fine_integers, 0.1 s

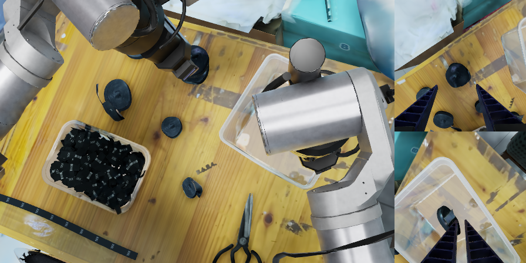R 386 -88 46, 18 5 -98, -73 -66 -17, 15. L 453 138 77, 23 -15 -96, -53 -85 1, 73. Camera 198 -147 854, 17 26 -95, 35 -92 -19
38575,-8805,4618,-27527,12272,-2174,1514,45329,13816,7658,29139,-8353,4112,7299

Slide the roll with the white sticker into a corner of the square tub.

38882,-7531,4632,-27481,12213,-2186,1440,45314,13821,7647,29159,-8353,4115,7218
